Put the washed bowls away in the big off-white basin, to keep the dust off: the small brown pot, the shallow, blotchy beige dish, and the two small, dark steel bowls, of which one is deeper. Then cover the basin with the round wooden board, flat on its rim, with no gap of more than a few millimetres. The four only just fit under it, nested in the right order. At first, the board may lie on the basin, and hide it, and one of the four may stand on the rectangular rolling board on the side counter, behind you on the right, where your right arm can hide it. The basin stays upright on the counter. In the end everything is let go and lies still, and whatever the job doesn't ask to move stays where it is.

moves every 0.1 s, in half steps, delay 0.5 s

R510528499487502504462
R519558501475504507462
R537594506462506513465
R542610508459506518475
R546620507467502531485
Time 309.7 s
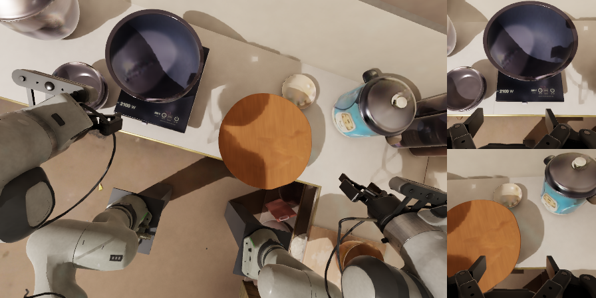C582 R614632234514587548596501471088e559586095 L441637281513589544596500472088e417588133

R545618510478502540494
R538602508496500557500
R528586510509498564500
R524562510518500570500
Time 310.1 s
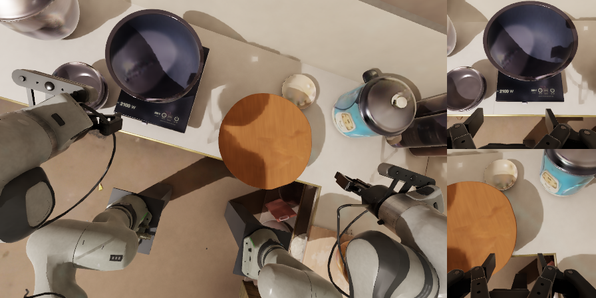C582 R619651233506597525594503467055e565575109 L441637281513589544596500472088e417588133

R520552511522500567500
R515540514525500564500
R516536512525500564500
R514530511527500565500
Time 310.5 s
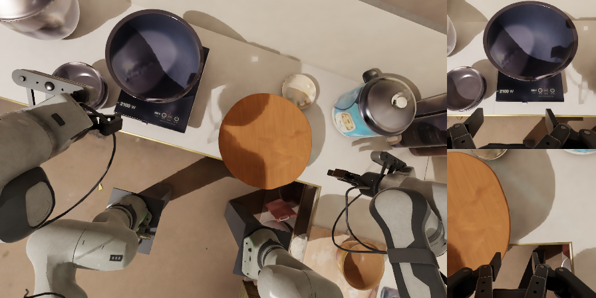C582 R627674234468593518587536466049e581564136 L441637281513589544596500472088e417588133

R515528510529500564500
R517526508529502562500
R515518508528500560500
R512510507522500548500
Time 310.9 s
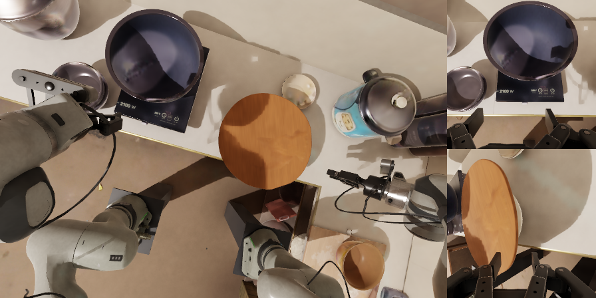C582 R629684234430564532558577474049e597568167 L441637281513589544596500472088e417588133

R512510505517500537500
R506502505509500516500
R504496505
R501496502
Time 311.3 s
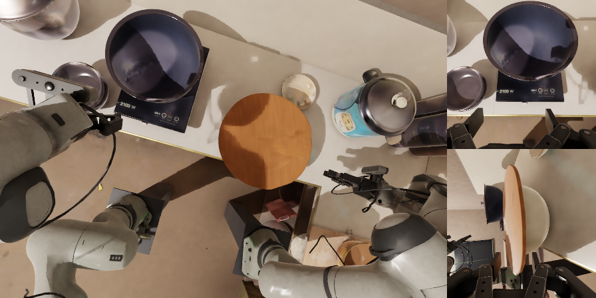C582 R631689235411518542516598492049e616588195 L441637281513589544596500472088e417588133

hold
hold
hold
hold
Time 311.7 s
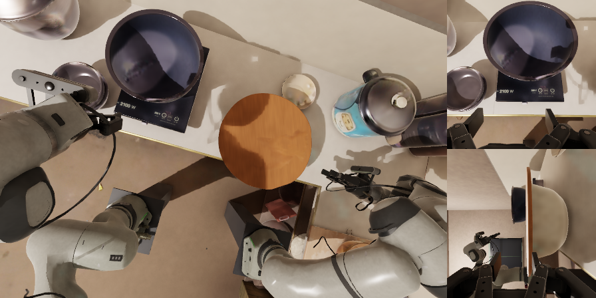C582 R632691236409500542500600500049e627600199 L441637281513589544596500472088e417588133

hold
R479514514
R458526529
R431538548
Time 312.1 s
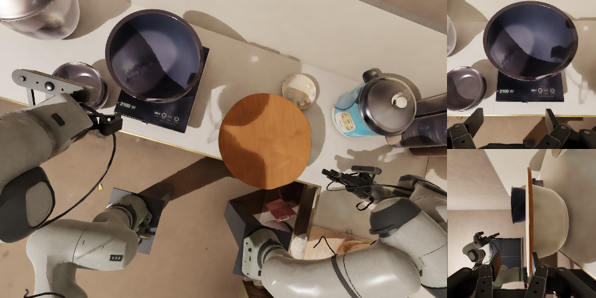C582 R632690236409500542500600500049e626600199 L441637281513589544596500472088e417588133

R420538553
R437520541
R454504528
R470494517
R469496515
R479500513
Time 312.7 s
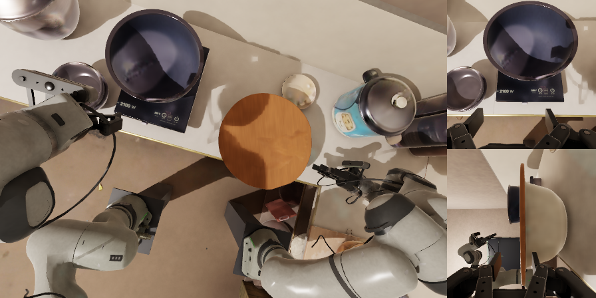C582 R622696242409500541500600500049e623600202 L441637281513589544596500472088e417588133

R493500506
R502498501500502500460
R502498501501502502460
R499498502501500502460
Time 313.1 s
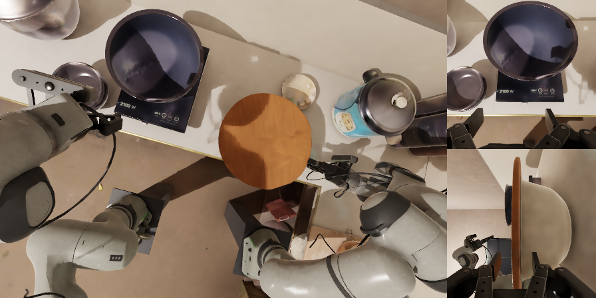C582 R612698247409500542500600500049e619598204 L441637281513589544596500472088e417588133

R499498502500500500463
R501498502500500500473
R502498501500500500483
R500502500500500500489
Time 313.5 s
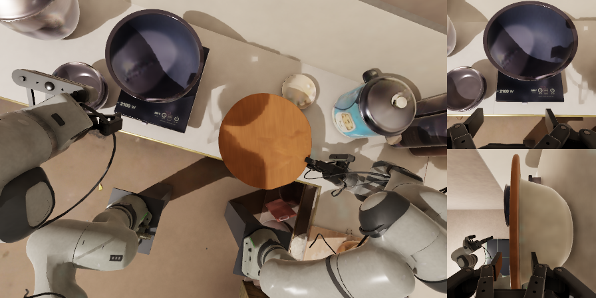C582 R610698248409500542500600500036e618597204 L441637281513589544596500472088e417588133

R500502500500500500489
R499472502500500500489
R497442503
R475400522
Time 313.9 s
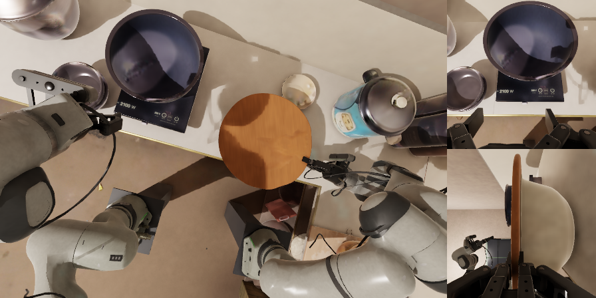C582 R610697249409500542500600500011e618596204 L441637281513589544596500472088e417588133

R453382537501502502490
R425384558
R419400564
R409418566501504504490
R403426568501504504490
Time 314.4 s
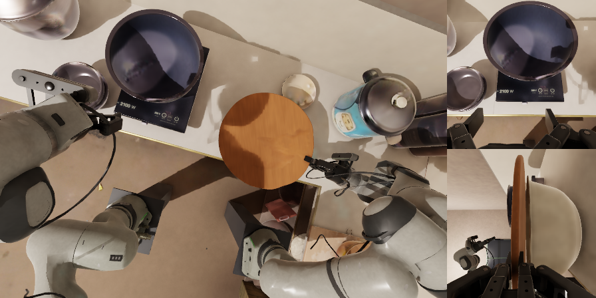C582 R610688250409501542501600500011e614590199 L441637281513589544596500472088e417588133

R393446569
R390458572503502503490
R384470574504504505490
R385476569501504504490
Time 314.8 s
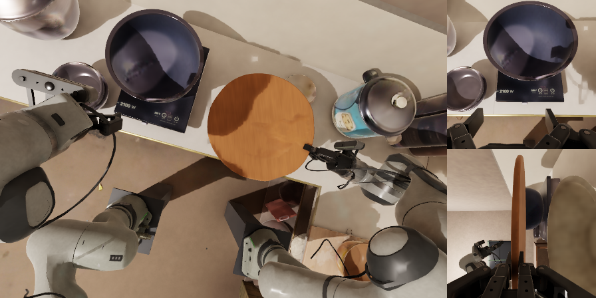C582 R596670262410500543500600500011e603577191 L441637281513589544596500472088e417588133

R384478567
R384476567503502503490
R384478567504504505490
R385482569504504505490
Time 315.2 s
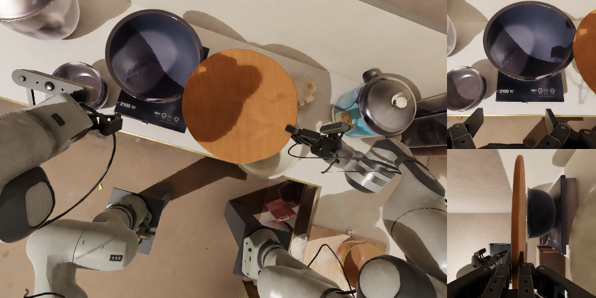C582 R570661279410499545499600500011e591570185 L441637281513589544596500472088e417588133

R385482569
R384480572
R384482572501502504490
R384484572
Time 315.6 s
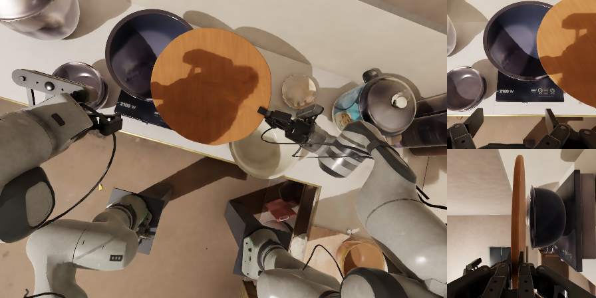C582 R548659291411499546499600500011e585569186 L441637281513589544596500472088e417588133

R412512555
R441538540503502503490
R483548520
R496536507
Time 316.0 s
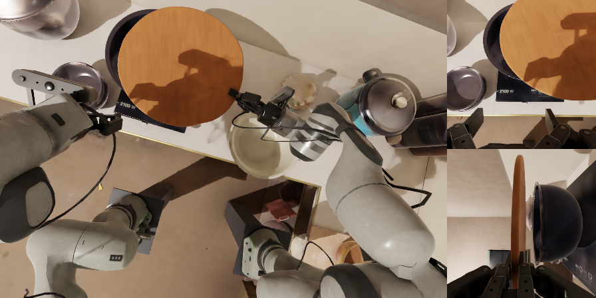C582 R524657305412498547498600501011e578572192 L441637281513589544596500472088e417588133

R500520500
R499516502
R497506503
hold
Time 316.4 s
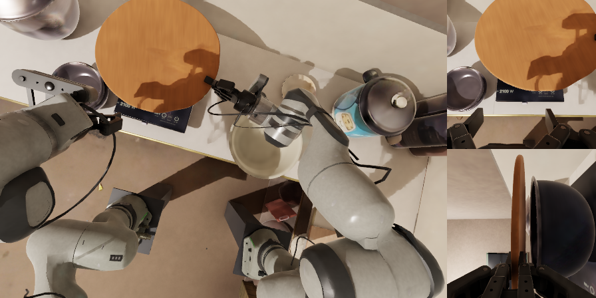C582 R507666315413498549497600500011e572578201 L441637281513589544596500472088e417588133

R498492501
R498492501
R498492501
R500494500
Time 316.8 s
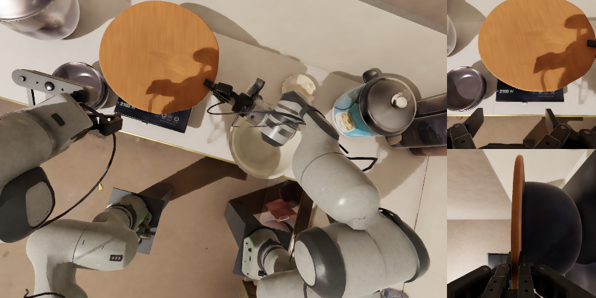C582 R507671315413496548496600502011e572582205 L441637281513589544596500472088e417588133

R499494498
R499496498
R499496498
hold
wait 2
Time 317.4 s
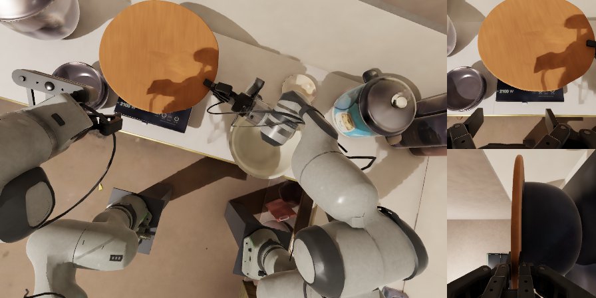C582 R507670315413496548497600502011e572582206 L441637281513589544596500472088e417588133

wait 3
R500500500500500500531
R500500500500500500531
R502500499500500500530
R502508501499502498520
R529506485499500498511
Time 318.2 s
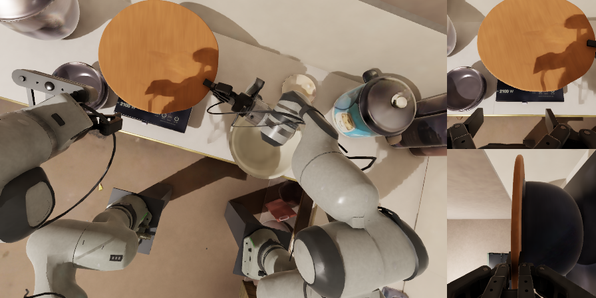C582 R507670315412496548496600502011e572582206 L441637281513589544596500472088e417588133

R554506470
R594502445495504491500
R611504432491508484500
R612502421484512475500
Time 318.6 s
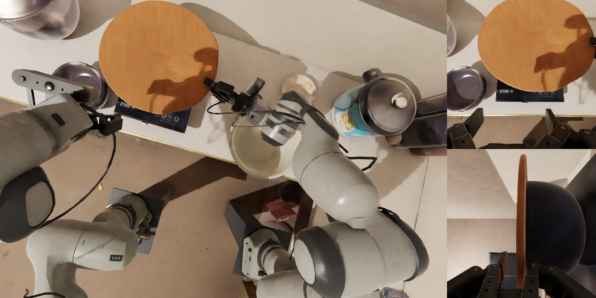C582 R507669315412495548495600502035e573582205 L441637281513589544596500472088e417588133

R610504422481514472500
R610510422481514470500
R612510419480514475500
R614512420480514475500
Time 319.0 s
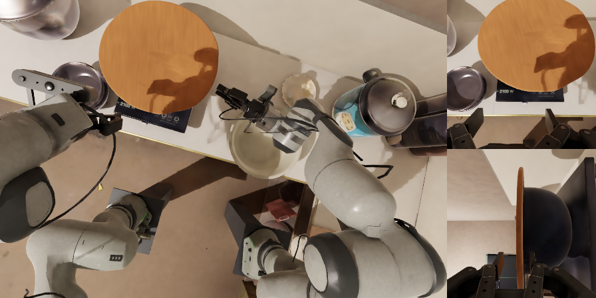C582 R521670308414500551500600500042e576577199 L441637281513589544596500472088e417588133

R612512419479514473500
R610510420478514473500
R609512418476514476500
R609514418477514478500
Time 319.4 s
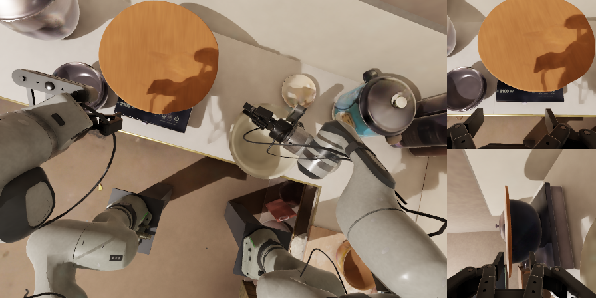C582 R545671292422523558518597486042e580566178 L441637281513589544596500472088e417588133

R609514416474512476500
R608514414474512476500
R607512412474514476500
R604516407473516479500
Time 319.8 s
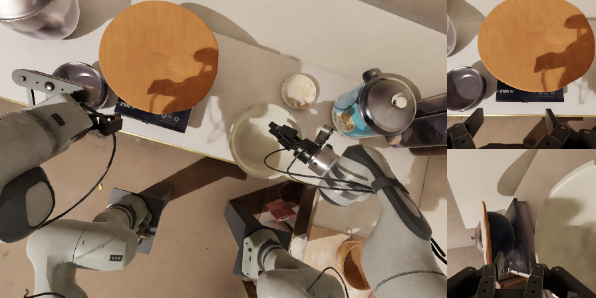C582 R573674273437549561535587466042e580561155 L441637281513589544596500472088e417588133

R603516405471514479500
R601516404471514479500
R598518400472514481500
R593518398472514481500
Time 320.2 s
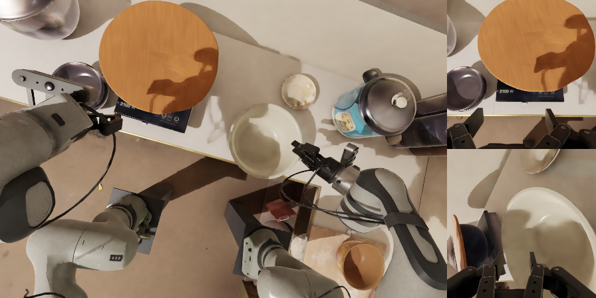C582 R596677256454568556544573447042e577562139 L441637281513589544596500472088e417588133

R594516395470514482500
R592516394468514482500
R590516394468514484500
R589516392468514484500
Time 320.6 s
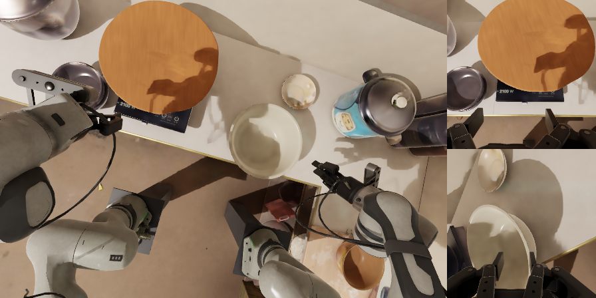C582 R617681236471584545546554429042e569564131 L441637281513589544596500472088e417588133

R589518392469514486500
R589520390469514486500
R589520392467514487500
R589522390467514487500
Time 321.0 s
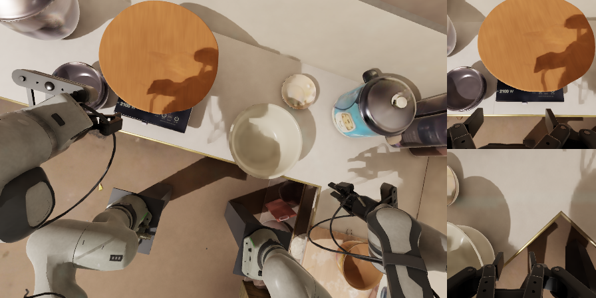C582 R636684214486595528542532415042e563564133 L441637281513589544596500472088e417588133

R589522392467514489500
R587524391468514491500
R583526394466514491500
R567528418472512491500
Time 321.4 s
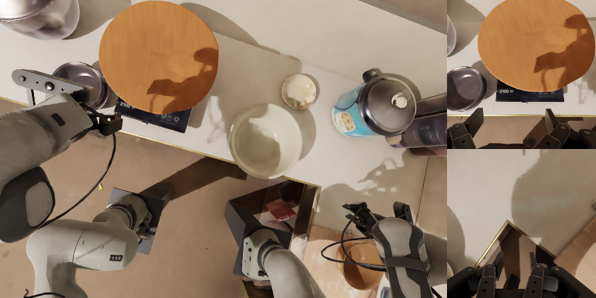C582 R652688193496599510535511407042e564563139 L441637281513589544596500472088e417588133

R551528439479508494500
R526516474489504497500
R512504492
R503496503
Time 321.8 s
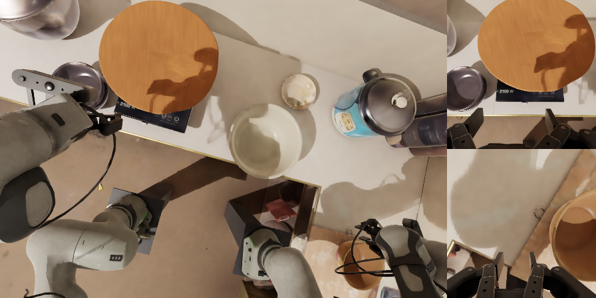C582 R671693167503599484523484404042e575561148 L441637281513589544596500472088e417588133

hold
hold
hold
hold
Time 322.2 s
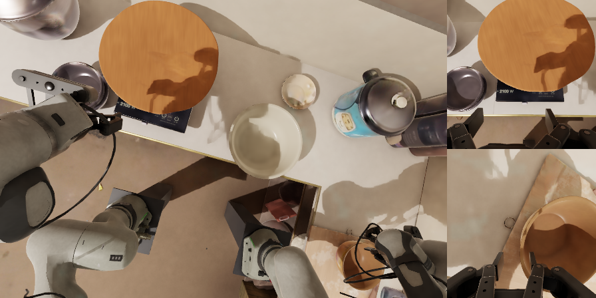C582 R678697159505597475518474405042e584561151 L441637281513589544596500472088e417588133

R497520484
R493538469
R498552471
R504550484
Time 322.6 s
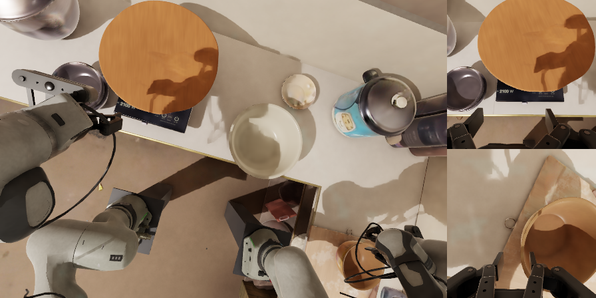C582 R678697160505597474518474405042e584561151 L441637281513589544596500472088e417588133

R507542494
R505540490
R506522492
R504508499
R504496501500500500460
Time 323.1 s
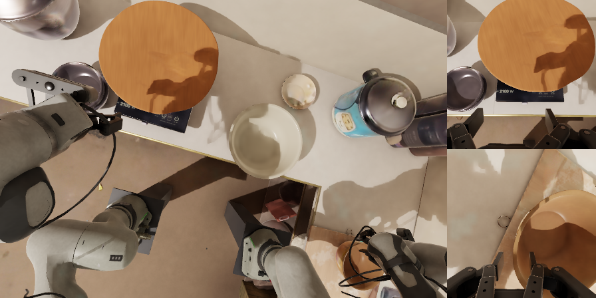C582 R676704155504597474519474405042e588562151 L441637281513589544596500472088e417588133

R502498501500500500460
R500500500500500500461
R501500502500500500471
R501500502500500500481
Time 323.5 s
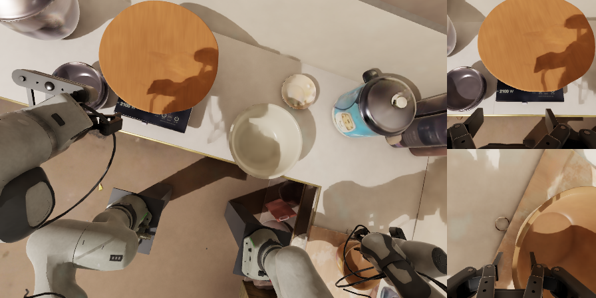C582 R677711153505597474519474405042e595563153 L441637281513589544596500472088e417588133

R500500500500500500490
R500500500500500500492
R500500500500500500493
R500500500500500500493
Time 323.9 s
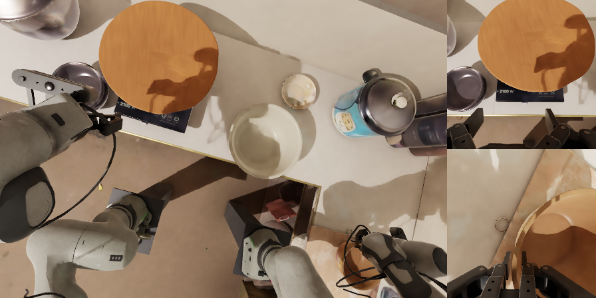C582 R677711153505597474519474405014e595563153 L441637281513589544596500472088e417588133

R500468500
R500438500
R473416535502482499493
R446420570502466499493
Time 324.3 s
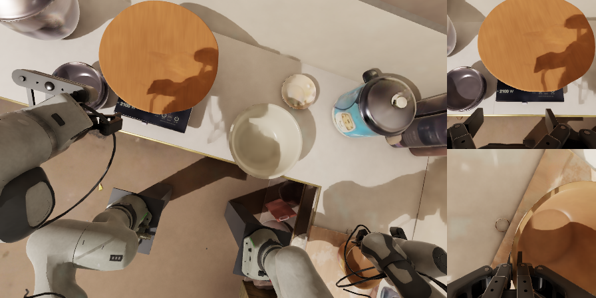C582 R677711153505597474519474405007e592563152 L441637281513589544596500472088e417588133

R419440599502458501493
R416448598501458502493
R418450595502458501493
R413450594502456499493
R410446591502456499493
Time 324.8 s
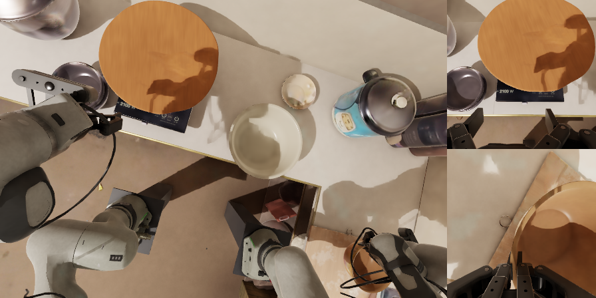C582 R672697161508597476531475408007e579562148 L441637281513589544596500472088e417588133

R410448589500458500493
R407448586501458502493
R406446584501458502493
R401446581501458502493
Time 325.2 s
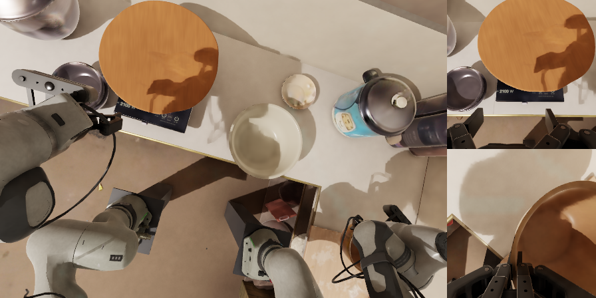C582 R657688179514597480557476421007e560563141 L441637281513589544596500472088e417588133

R400448579500456500493
R395456577500456500493
R395460575500458500493
R390468574501458502493
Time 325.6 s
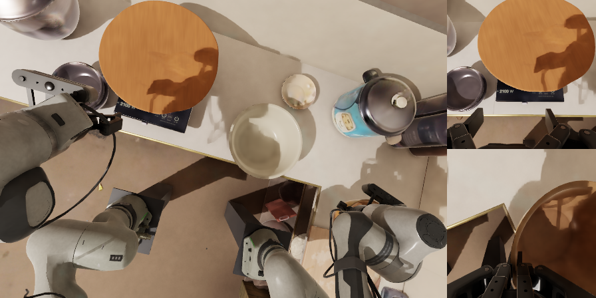C582 R635677201519597488582477447007e549570125 L441637281513589544596500472088e417588133

R390472574501458502493
R389486575501458502493
R387494577500458500493
R388506579500458500493
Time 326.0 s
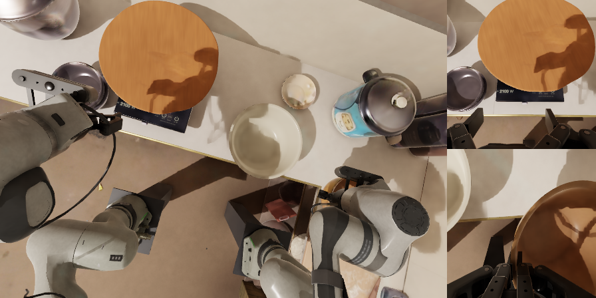C582 R612668217521598495595478478007e552573115 L441637281513589544596500472088e417588133

R390510578498456501493
R394518579499458502493
R396522579501458502493
R415522565501466502492
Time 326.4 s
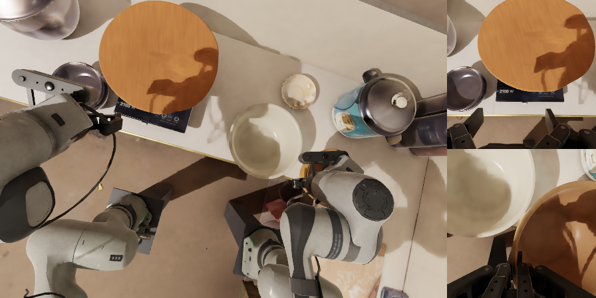C582 R591664231520598501598480506007e558571116 L441637281513589544596500472088e417588133

R436516550502476499493
R477504528501488498493
R495498512
R506496500
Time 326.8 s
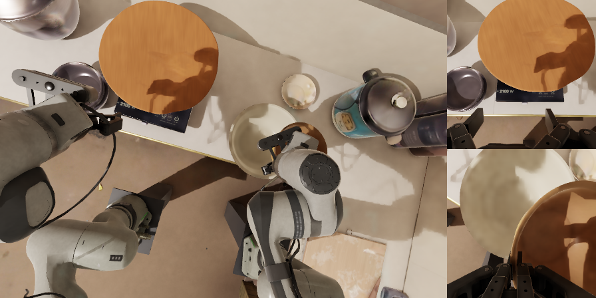C582 R564669249517598507589481542007e564565130 L441637281513589544596500472088e417588133

R504494501
R504496501
R502496501
hold
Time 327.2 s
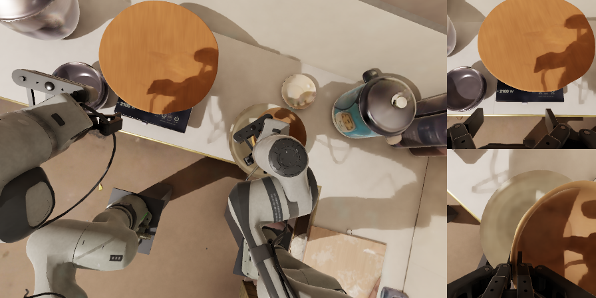C582 R556672255516598509584482551007e566562139 L441637281513589544596500472088e417588133

hold
hold
hold
hold
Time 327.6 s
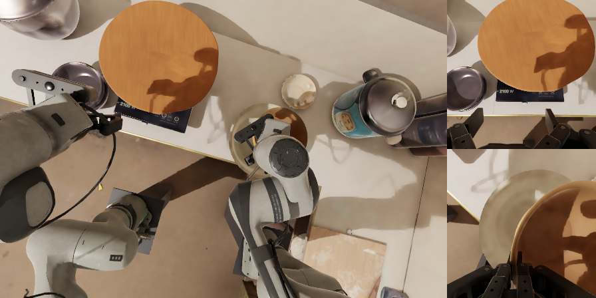C582 R556671255516598510584481551007e565562139 L441637281513589544596500472088e417588133

R499524498
R498550494
R497582497
R498592499
R499590502
R499586502
R499580504
R501578502
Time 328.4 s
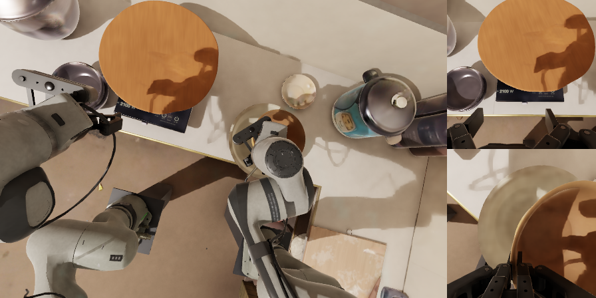C582 R556678254517598509584481551007e566562142 L441637281513589544596500472088e417588133

R501558502
R499542502
R499528502
R498530501
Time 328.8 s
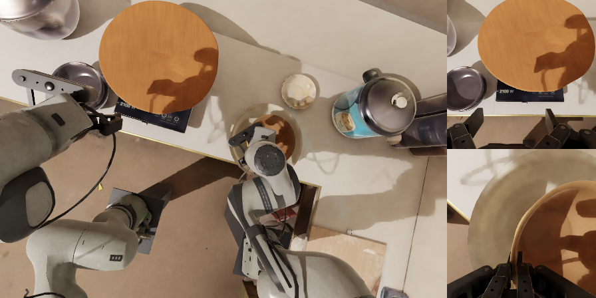C582 R556698254517598509584481551007e567562156 L441637281513589544596500472088e417588133

R498520501
R499508502
hold
hold
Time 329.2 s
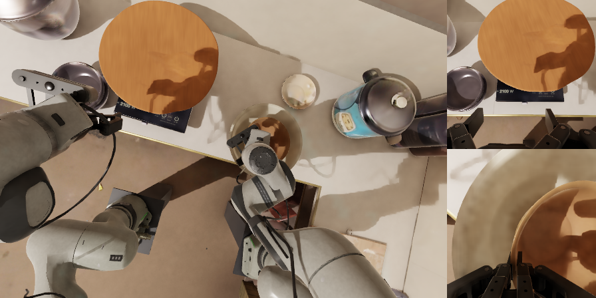C582 R556707254517598510584480551007e570563166 L441637281513589544596500472088e417588133

hold
hold
R499500498500500500515
R499500498500500500515
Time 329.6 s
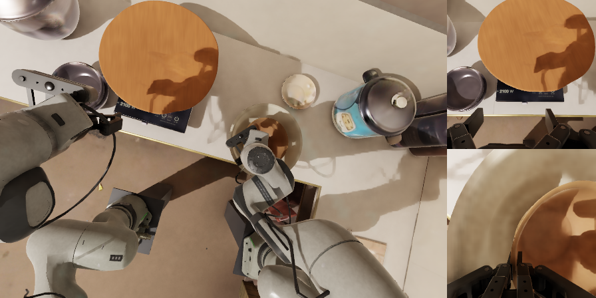C582 R556710254517598510584481551007e571563169 L441637281513589544596500472088e417588133

R499498498500500500514
R499500498498500501505
R499470498
R499440498
R514406513499510502515
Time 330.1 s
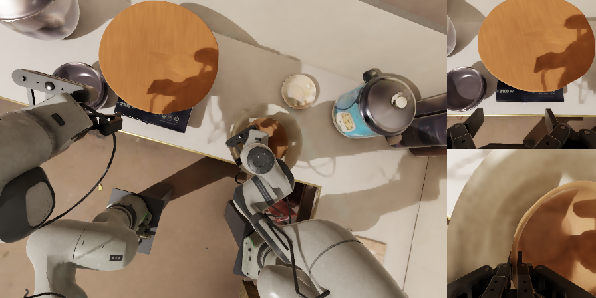C582 R556710254517598510584480551016e571563169 L441637281513589544596500472088e417588133

R528400523497520505515
R565434558493532512513
R590468578492542515500
R604494592492546517500
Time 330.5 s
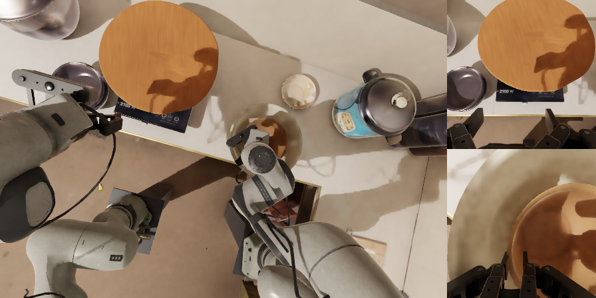C582 R556704255516598510584481551022e570563165 L441637281513589544596500472088e417588133

R596494593496544516500
R589488589498544515500
R593492587498544515500
R598498592498544515500
